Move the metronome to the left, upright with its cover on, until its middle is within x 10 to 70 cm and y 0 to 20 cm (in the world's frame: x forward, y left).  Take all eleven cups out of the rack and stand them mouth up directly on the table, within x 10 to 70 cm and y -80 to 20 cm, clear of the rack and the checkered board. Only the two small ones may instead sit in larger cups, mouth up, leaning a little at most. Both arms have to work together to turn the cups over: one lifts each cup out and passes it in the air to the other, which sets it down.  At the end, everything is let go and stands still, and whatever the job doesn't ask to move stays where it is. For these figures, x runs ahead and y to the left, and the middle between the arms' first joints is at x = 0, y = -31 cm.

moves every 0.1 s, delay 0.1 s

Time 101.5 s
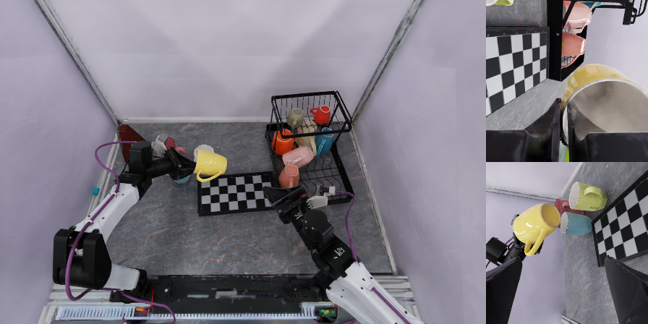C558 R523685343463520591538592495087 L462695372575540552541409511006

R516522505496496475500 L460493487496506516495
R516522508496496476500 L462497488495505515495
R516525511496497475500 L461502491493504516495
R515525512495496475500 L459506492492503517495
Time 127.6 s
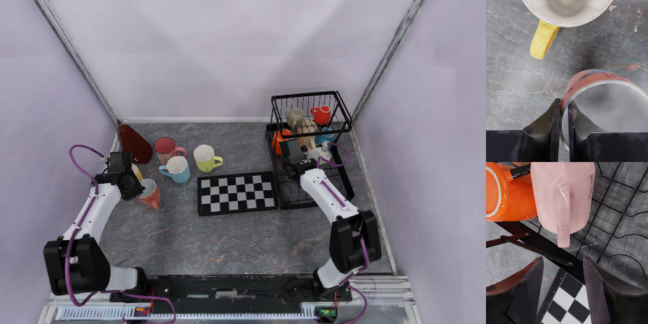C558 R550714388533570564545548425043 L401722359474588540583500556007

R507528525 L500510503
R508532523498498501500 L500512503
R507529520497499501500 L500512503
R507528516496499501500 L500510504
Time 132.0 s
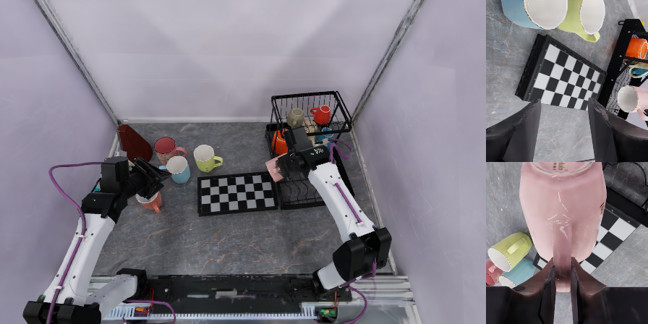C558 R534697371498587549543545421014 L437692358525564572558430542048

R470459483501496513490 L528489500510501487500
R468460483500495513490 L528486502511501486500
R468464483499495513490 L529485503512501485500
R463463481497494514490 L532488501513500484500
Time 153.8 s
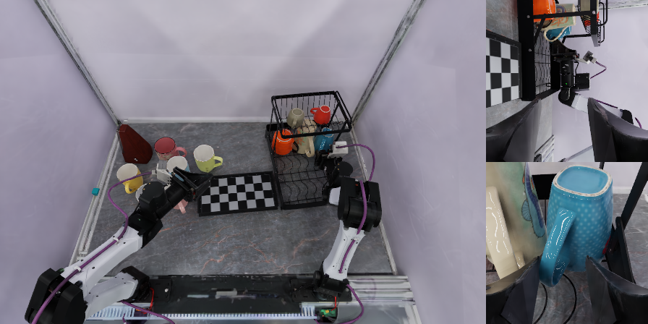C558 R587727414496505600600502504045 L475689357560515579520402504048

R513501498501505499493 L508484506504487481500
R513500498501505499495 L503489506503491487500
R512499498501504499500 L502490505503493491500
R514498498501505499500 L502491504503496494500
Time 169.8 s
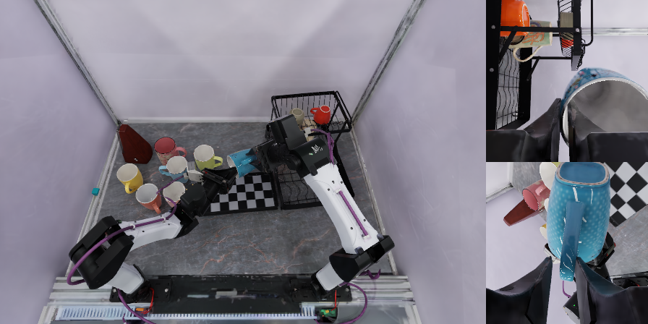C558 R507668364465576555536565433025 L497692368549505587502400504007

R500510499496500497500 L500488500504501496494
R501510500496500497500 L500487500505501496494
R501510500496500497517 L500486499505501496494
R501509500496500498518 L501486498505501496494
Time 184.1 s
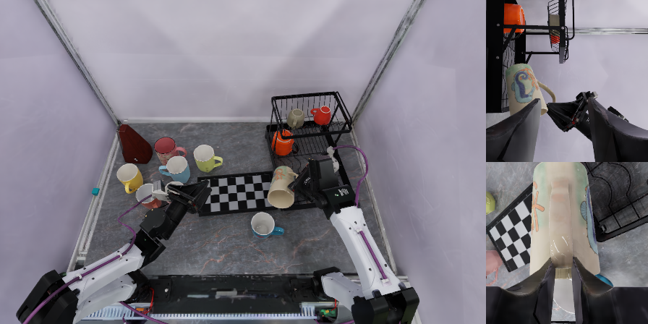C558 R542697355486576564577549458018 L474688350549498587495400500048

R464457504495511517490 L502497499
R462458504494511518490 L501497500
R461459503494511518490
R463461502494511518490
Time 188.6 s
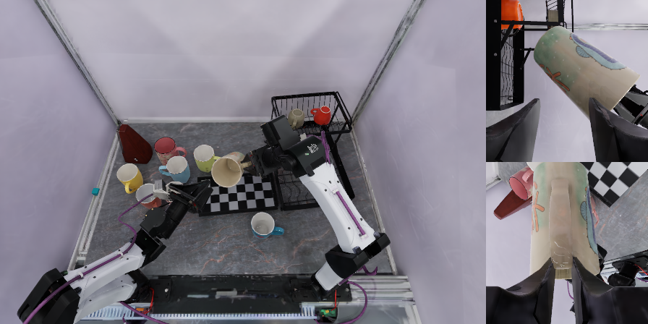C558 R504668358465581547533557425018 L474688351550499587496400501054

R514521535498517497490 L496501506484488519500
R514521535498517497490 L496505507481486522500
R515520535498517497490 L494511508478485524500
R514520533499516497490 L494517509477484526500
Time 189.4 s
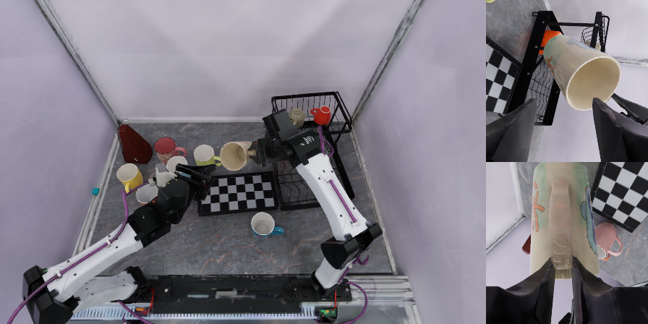C558 R509673372476582552515556419018 L478678357525536590525408529058

R507511514499507496490 L499511510482487520500
R507507512500505497490 L496512506485489517500
R507506511500505497490 L495511503489491512500
R506505510500504497490 L495510501493493509500
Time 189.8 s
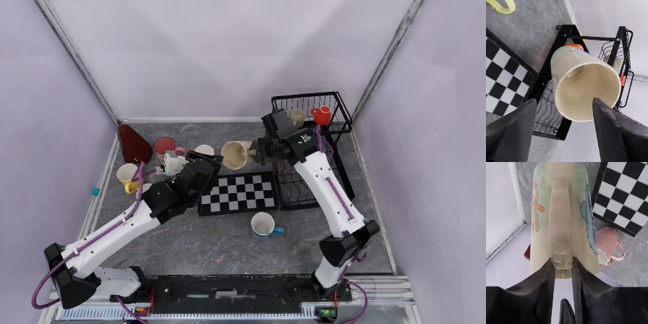C558 R510675373478583552513555417018 L481676362510551586535418544058

R506505510501504497490 L496508500495494506500
R506504509501504497490 L498505502497495504500
R505502507501503498490 L500502503498496503500
R504499504 L501502503498496503500
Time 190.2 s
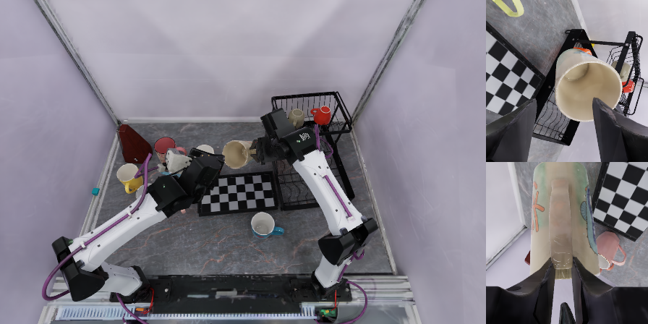C558 R511676375481583552513554417018 L482676362505554584537421549058

R501498502 L502500504499496503500
R499498500 L500502502499497503500
R499498499 L498505500499497502500
L496506499499497502500
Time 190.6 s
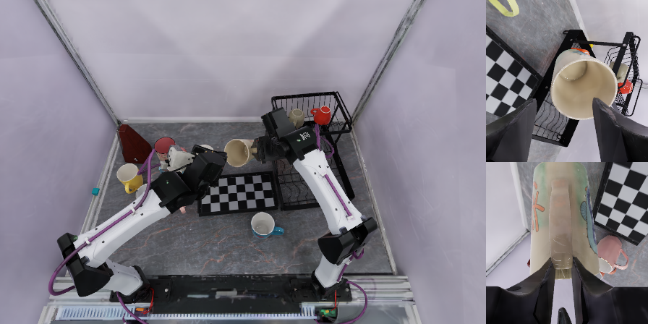C558 R512676376483583553512555417018 L483674364505555584538422549058

L496505499499497502500
L496505499499497502500
L496505499499497502500
L497504500499497502500
L498503500
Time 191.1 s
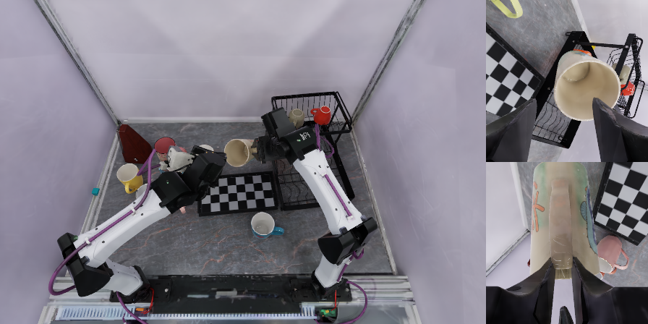C558 R512676376483583553512555417018 L483675363503555583538422550058

L499502501
hold
hold
hold
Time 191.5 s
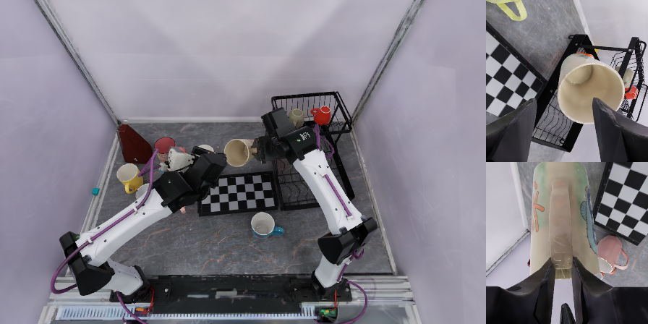C558 R512676376483583553512555417018 L482676364501556583538423551058

hold
L507505507501500498500
L514510514502499497500
L518517520502499497500
L519521523502499497500
L513516518502499497500
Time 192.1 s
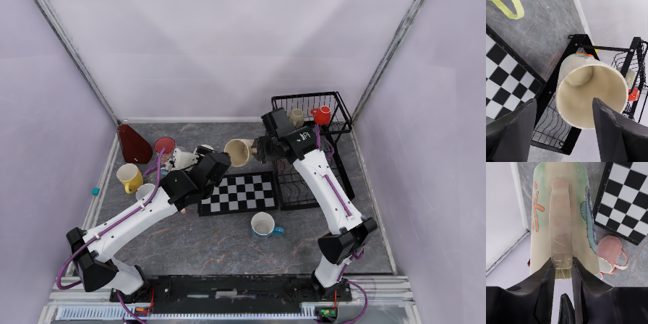C558 R512676376483583553512555417018 L486679366500556583538423551058

L511514515502499498500
L508515514
L506517514
L505518513
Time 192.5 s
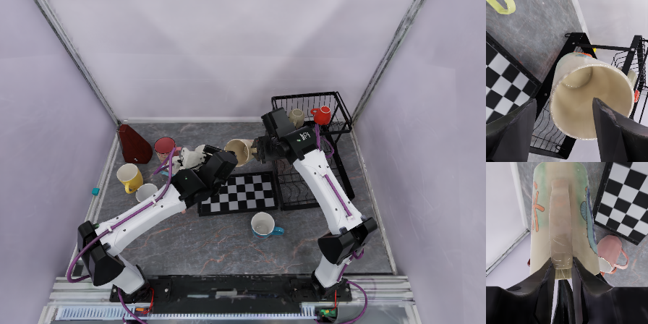C558 R512676376483583553512555417018 L490682370501555584537422551058

L502516511
L501515510
L501515510
L500514508
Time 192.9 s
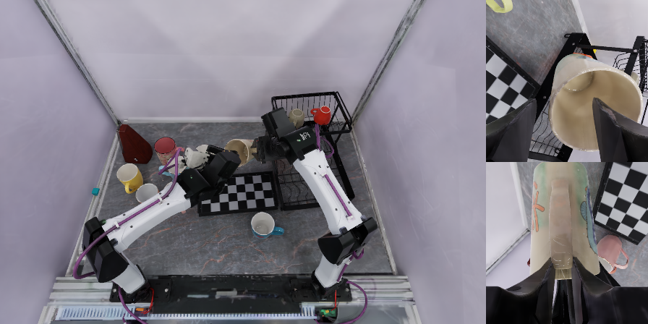C558 R512676376483583553512555417018 L491685372501554584536421550058

L500515507499500501500
L499516506
L498515506
L498513505
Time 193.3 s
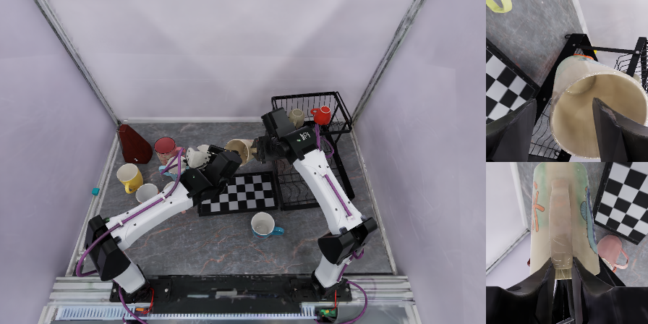C558 R512676376483583553512555417018 L492687373501554584535421551058

L498511504
L498510503499501501469
L498510503499501501469
L498510503499501501476
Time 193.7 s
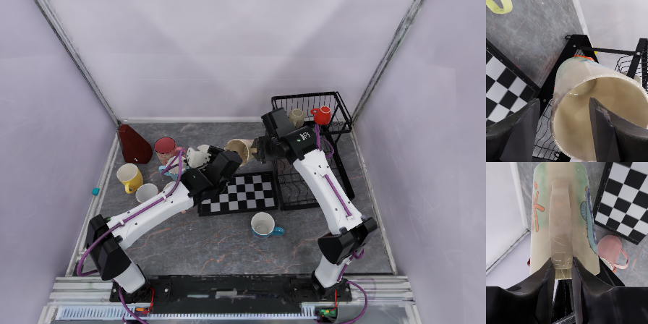C558 R512676376483583553512555417018 L492687374500554584535421551039

L498509502
L500506501
L502502500
L502500499
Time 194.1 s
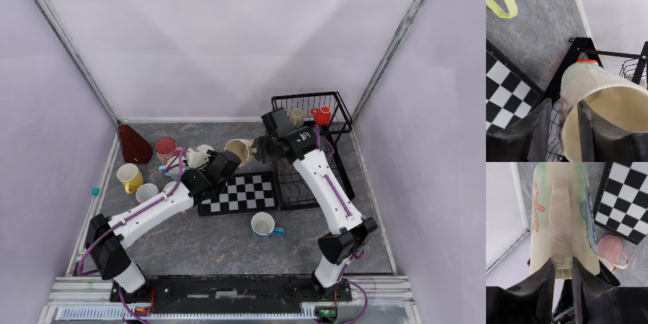C558 R512676376483583553512555417018 L491690375500555584536422551027

L501500499499501500483
L501500499499500500483
L500500499500500500488
hold
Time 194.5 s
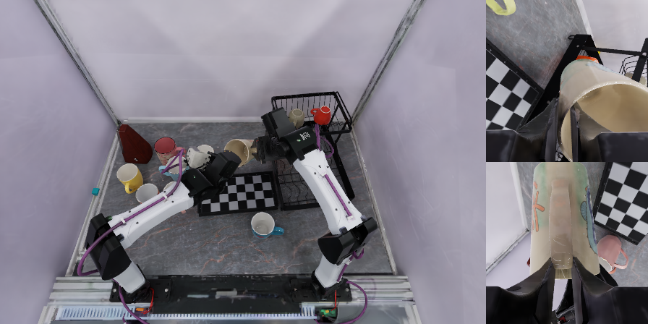C558 R512676376483583553512555417018 L492690375501555584537422551012

hold
hold
L499500500500499500489
L499500500500499500489
L499500500500499500490
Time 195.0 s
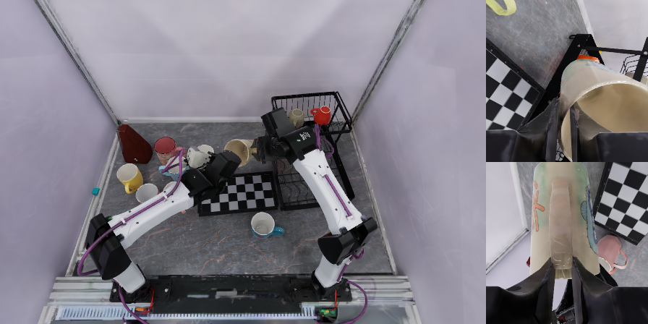C558 R511676376482583553513555418018 L492690374501555583538423551011

L499498501500498498491
L499497501501498498491
L499497501501498498492
L499497502501498498492
L499497502501498498492
L499497501501498498492
L499497501501498498492
L499497501
L499497502
L499497502
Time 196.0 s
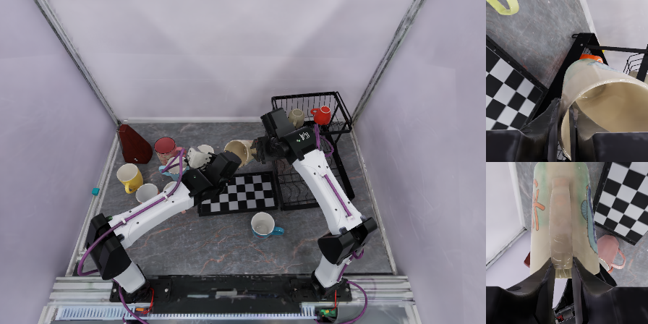C558 R511676376482583553514555418018 L492691374501556583539423551009

L499497502
L499497502
L499497502
L499497502
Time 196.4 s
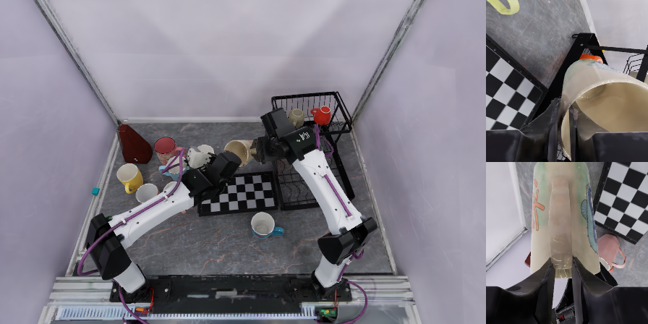C558 R511676376482583552513555417018 L492691374501556583539423551009

L500497502
L500497502
L500497502
L500497502
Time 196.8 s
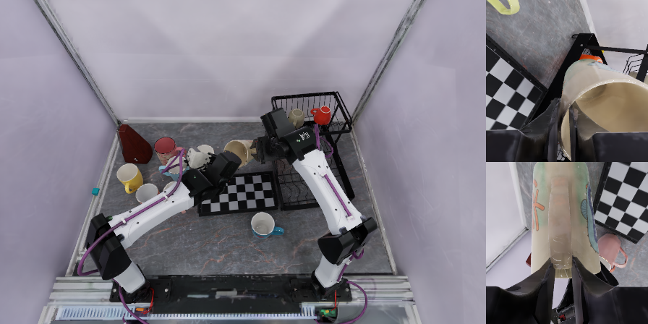C558 R511676376482583552512555417018 L492691374501556583538423551009

L500497502
L500497501
L500497501
L500497501
L500497501
L500497501
L500497501
L500497501
L500498501
L500498501
R501501501500500499514 L500498501
R501501501500500499510 L500498501
R501501500500500499508 L500498501
R501515492495495494500 L502496500500503501493
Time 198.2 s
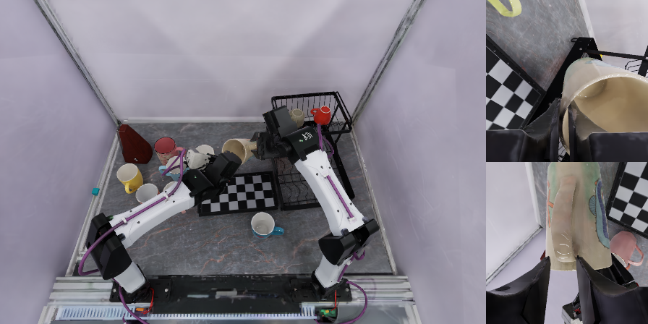C558 R511671379480579558504560420029 L490691375498556583535422553008

R498526490492493492500 L506496497500505501493
R497530490491493491500 L507496497500505501493
R497529491491494492515 L507496497500505501493
R498527493492495493515 L506495498500504500493
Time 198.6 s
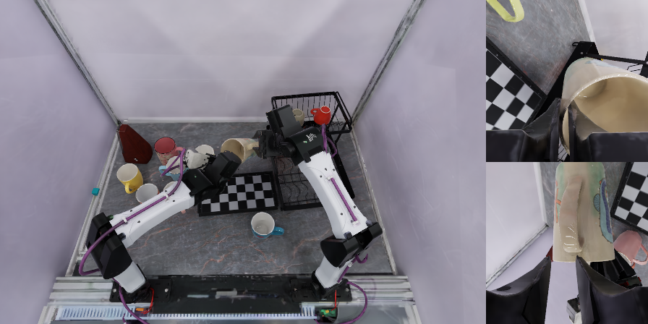C558 R512669378480578559504561421029 L490691375497556583535423553008

R498522495493496495511 L505495499500503499493
R498513496496497497500 L505495499500503498493
R498503497 L504494500
R498498498 L503494500
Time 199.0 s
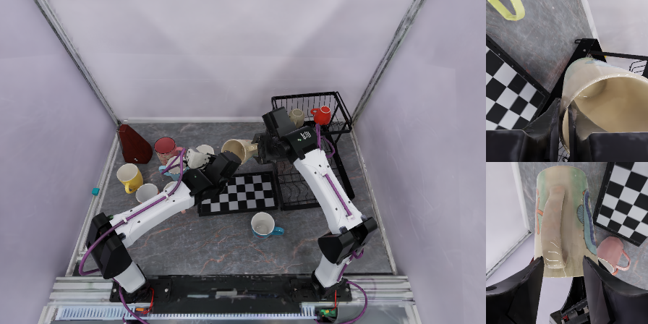C558 R512676377483583553511555417042 L490692374498557582538424553008

R503487488499500500500 L502493501
R508478478498500499500 L502493501
R510475475498500498500 L501493502
R512465476503498498500 L501493502502499498493
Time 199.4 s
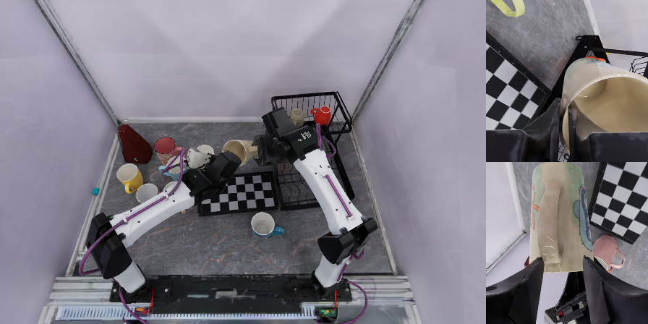C558 R513675374484584551513553416042 L491692374500557582539424553008

R515461477506496497500 L500493502
R517457480509495497500 L500494501
R525456483516492495500 L489498497499501502493
R532461486521489493500 L478501491496504506493
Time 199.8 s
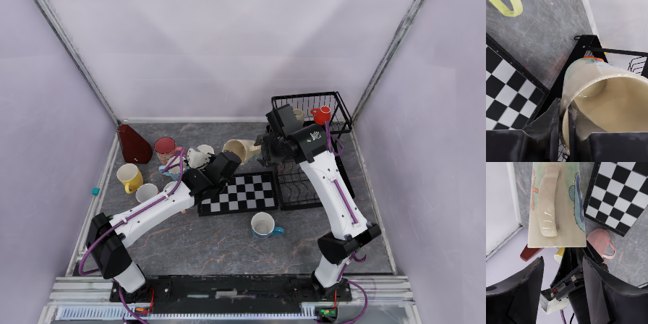C558 R515667369483584552519555418042 L491692374500557582538424553008

R535473492522488491500 L465501485493506508493
R533479502523489492500 L453502478490508511493
R527485512523489493500 L447508473488508513493
R520493517521489493500 L447514469486509515493
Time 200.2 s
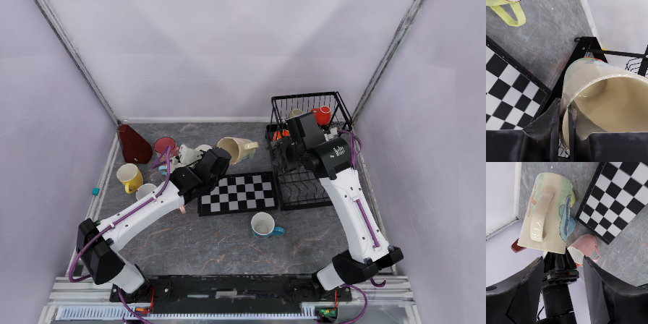C558 R524663363483577561533563429042 L483687373502558582541425552008

R517494519521488493500 L451521466485511515493
R515492519521488494500 L453524464484512516493
R510487516520490497500 L463525468485511514493
R510487516520490497500 L464522467485511513493
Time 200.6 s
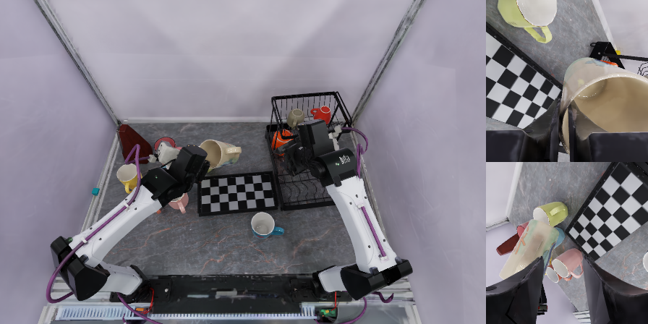C558 R531668366484573567545566440042 L469684368501562578550432554008

R510488517521489497500 L464521467485511512493
R513492518521489496500 L459521464484512513493
R511489516519491497500 L465521467485510512493
R509488517520490496500 L466521465485511512493
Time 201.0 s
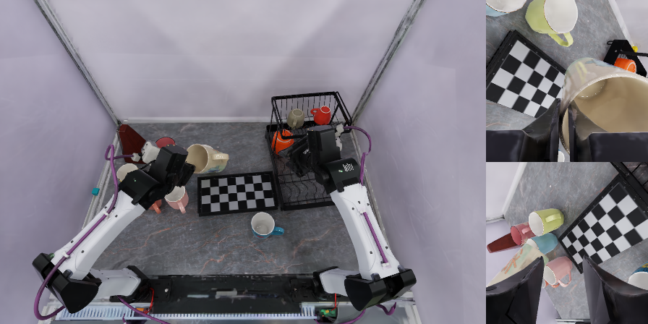C558 R535673368482567572554568450042 L458681362500566575557439554008

R509488518521489496500 L467522464484513511493
R512493518522488495500 L463521462483514511493
R510490516519491496500 L469522467484512510493
R509488517521490496500 L470521465484513510493
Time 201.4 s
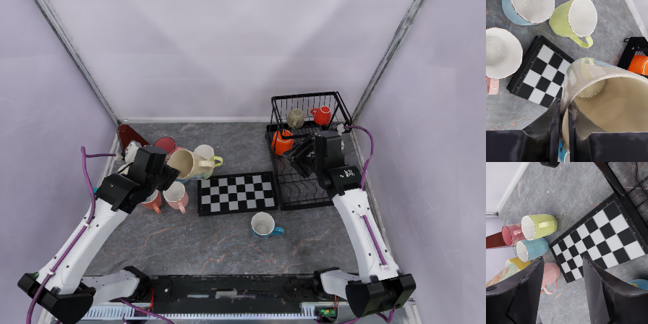C558 R539678371479562576562568461042 L446679356499570571564445554008

R508487518522489496500 L472521465483515510493
R512492518523488495500 L468519462482516510493
R510487516520490496500 L475517467484514508493
R508486517521489495500 L475514466486515508493
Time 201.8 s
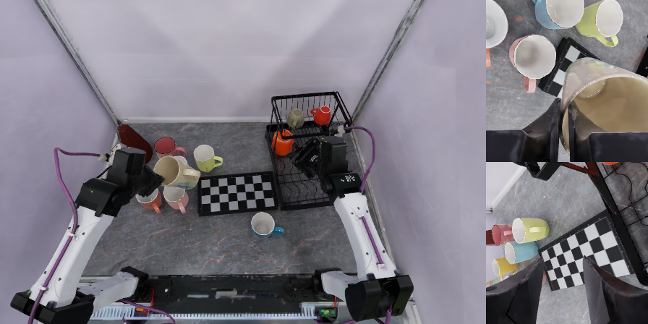C558 R543684374476556579568568473042 L435680350497575566571455554008

R508486517523488494500 L476512466486516507493
R511493518523488493500 L471512464485518507493
R509490515520490495500 L479513469486515505493
R508486516521489495500 L479515470486516505493
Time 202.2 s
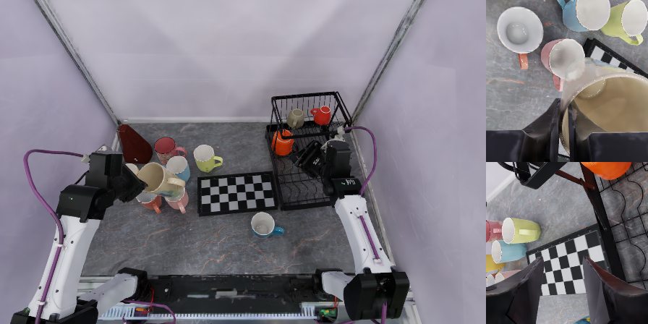C558 R547689377472550582574566486042 L423679345494577563577463552008

R508486518523488494500 L480517469485518505493
R512494519523488493500 L475518468484519505493
R509494516519490494500 L482516472486516504493
R508494517519489494500 L484518473487517503493
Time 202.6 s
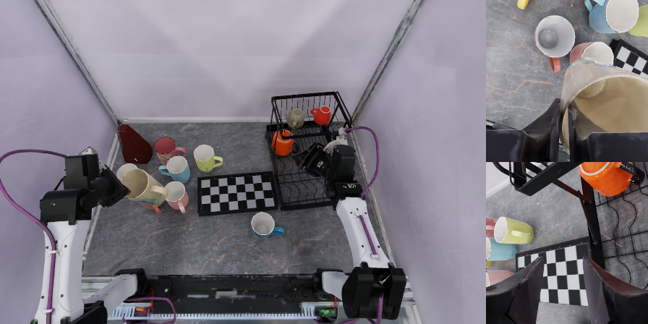C558 R550692380467541585578562500042 L411679340489579560582473551008

R508493517520488493500 L484520475487518502493
R511497517521488492500 L477523475486518502493
R510497515518490493500 L482523478487515502493
R509496515519489493500 L485528482486516500493
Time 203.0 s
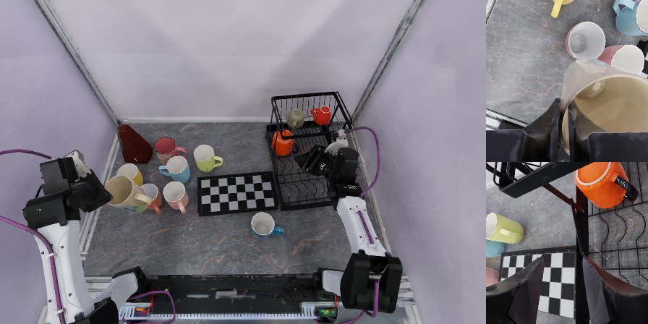C558 R553696383462535586581557512042 L399679336483580558586483548008

R509495515520488493500 L486533486486515498493
R512499516521488492500 L481539488486513497493
R510498513518490493500 L484540491486511496493
R509497513519489492500 L488547501488511495493
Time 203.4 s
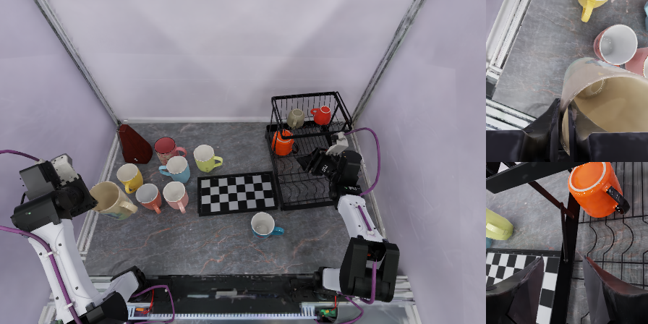C558 R557702386457530585583551524042 L388680332477580555588493546008

R510495513520488492500 L491550509491512494493
R512499515521487491500 L488555515493511494493
R511499512518489492500 L491550513494510493493
R510500512518488492500 L499554509494508492493
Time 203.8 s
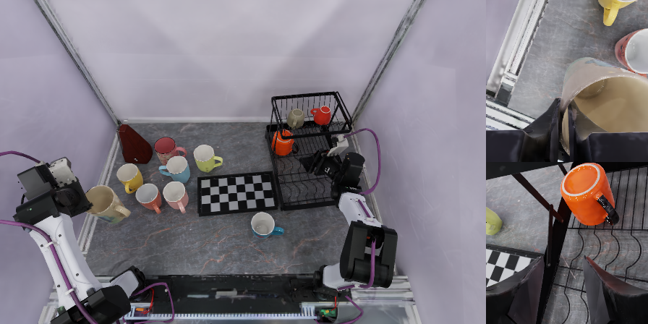C558 R560706390452524584583543536042 L380688334475582552590499544008

R510499512520488491500 L508559505494508490493
R513503514521487490500 L514567501494507488493
R517510517522485488500 L520569493492507487493
R517510518524484487500 L523564488492507486493
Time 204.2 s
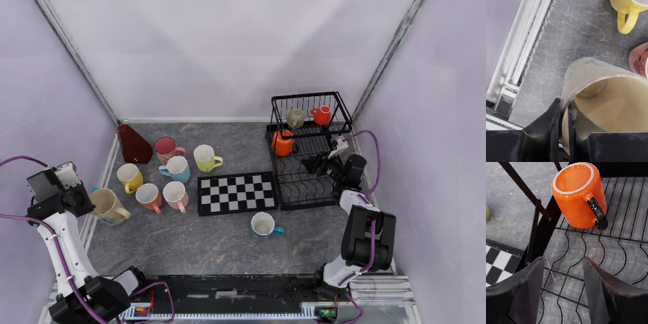C558 R563713393445519582582534547042 L376701337475583551590500544008

R514500517522486489500 L524549488493507487493
R513492519524486489500 L522534490494507488493
R511486518524486489500 L521524492495507489493
R511488518523486489500 L521522492495507489493
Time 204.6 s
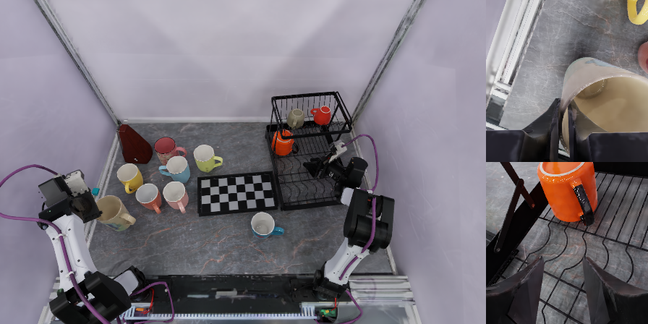C558 R567721396438514577578522559042 L377710336477584549590499544008

R511492514519489490500 L523523490494507489493
R509492511515491493500 L524524488494507488493
R508490510512493494500 L524524488493507488493
R509490510510495496500 L523522488493506488493
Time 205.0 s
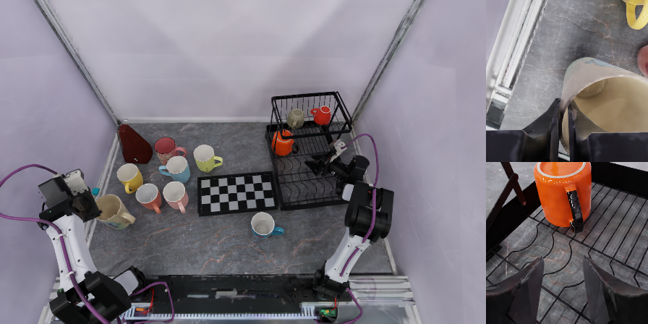C558 R569723400432510573573510567042 L377711337477584550590499543007

R509492509509496497500 L519516490494505490493
R509494509507497498500 L515511493496503492493
R510495509507497498500 L510508494497502494493
R509492508507497498500 L506506496497501496493
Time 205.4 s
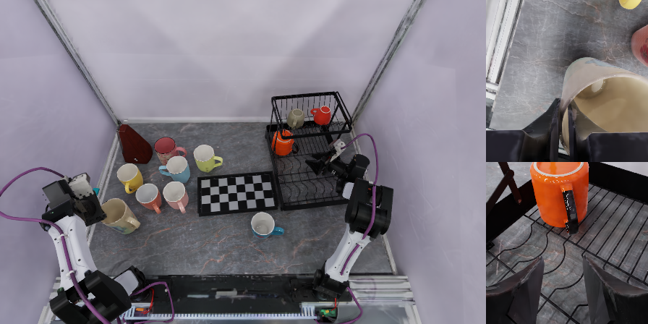C558 R569725402430509571572506569042 L381714335485587548592494539008

R508489507507498498500 L503503497498500498493
R507488505506498498500
R506487504506498498500
R506487504506498498500
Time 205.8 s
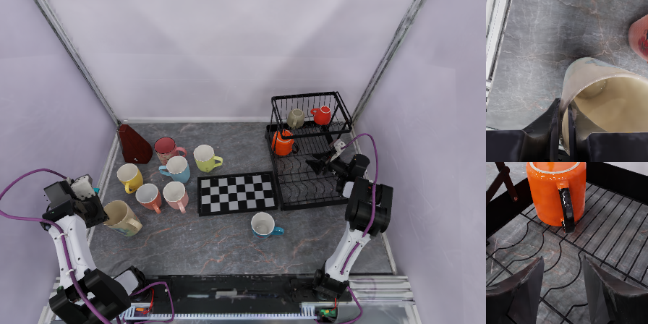C558 R570725403430509571571505570042 L383715334488588546592492539008

R506488503505498499500
R505489503504499499500
R503493502503499500500
R501497500
